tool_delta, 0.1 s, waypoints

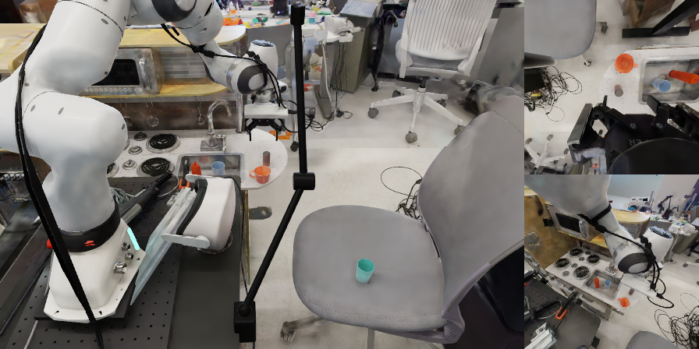R 5 727 1092, 0 100 0, -100 0 -1, 88. Camera 849, 0 63 78, 100 0 0

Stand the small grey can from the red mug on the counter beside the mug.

done
